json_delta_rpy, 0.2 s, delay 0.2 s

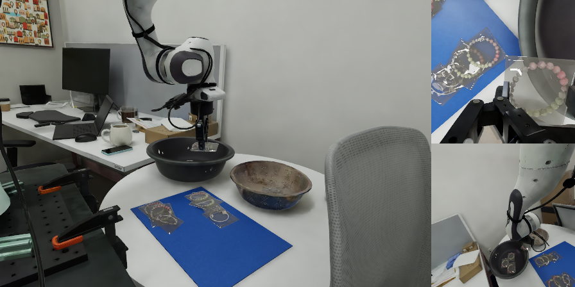R 603 141 169, 8 0 -100, 71 70 6, 65. Camera 82 -538 447, 62 73 -30, 77 -63 5

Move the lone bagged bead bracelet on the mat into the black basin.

{"arm": {"position": {"x": 9.9, "y": 33.0, "z": -32.6}, "rotation": {"roll": -0.2, "pitch": -0.6, "yaw": 6.8}, "grip": 0.28}}
